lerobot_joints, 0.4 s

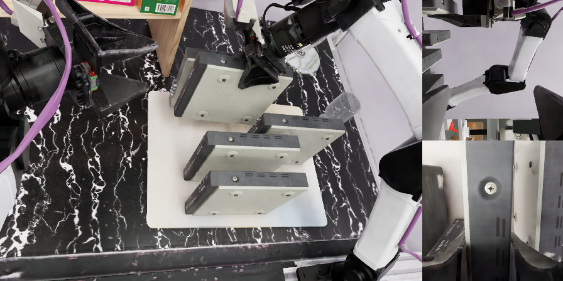R joints 24 121 129 -80 -31 -57, 379 -64 225, 4 58 -81, 100 -6 0, 33. L joints 1 68 44 24 61 -91, 295 145 336, 49 -87 0, 0 0 100, 86. Camera 5 202 697, 42 -33 -85, -14 -94 29
{"right_j1.pos": 24.1, "right_j2.pos": 120.9, "right_j3.pos": 128.9, "right_j4.pos": -79.9, "right_j5.pos": -30.8, "right_j6.pos": -56.8, "right_grip.pos": 37, "left_j1.pos": 0.6, "left_j2.pos": 68.1, "left_j3.pos": 44.2, "left_j4.pos": 24.2, "left_j5.pos": 61.3, "left_j6.pos": -91.1, "left_grip.pos": 99}

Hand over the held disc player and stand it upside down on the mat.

{"right_j1.pos": 29.5, "right_j2.pos": 117.4, "right_j3.pos": 114.6, "right_j4.pos": -65.4, "right_j5.pos": -27.7, "right_j6.pos": -51.1, "right_grip.pos": 0, "left_j1.pos": 0.6, "left_j2.pos": 68.1, "left_j3.pos": 44.2, "left_j4.pos": 24.2, "left_j5.pos": 61.3, "left_j6.pos": -91.1, "left_grip.pos": 100}
